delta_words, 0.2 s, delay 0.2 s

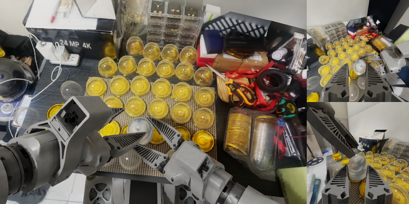R -23 509 122, -72 37 59, 64 0 77, 72. L -48 435 122, 47 77 44, 68 0 -73, 67. Camera 611, 2 93 38, 100 -2 0

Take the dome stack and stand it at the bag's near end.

R right 0 tipaway 0 close 3 L up 3 away 2 tipaway 0 open 1
